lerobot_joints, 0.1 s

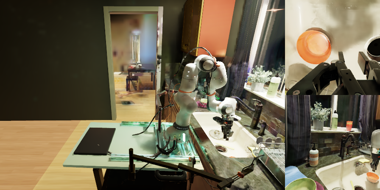R joints 16 4 -20 -160 -33 163 21, 365 -27 -30, 0 -19 -98, -11 98 -19, 30. Camera -285 -1168 781, -4 93 -36, 100 5 0
{"j1.pos": 16.4, "j2.pos": 4.4, "j3.pos": -20.0, "j4.pos": -160.1, "j5.pos": -32.8, "j6.pos": 163.3, "j7.pos": 20.7, "grip.pos": 34}

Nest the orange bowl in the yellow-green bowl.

{"j1.pos": 20.2, "j2.pos": 27.6, "j3.pos": -25.9, "j4.pos": -147.7, "j5.pos": -41.0, "j6.pos": 173.5, "j7.pos": 33.3, "grip.pos": 37}
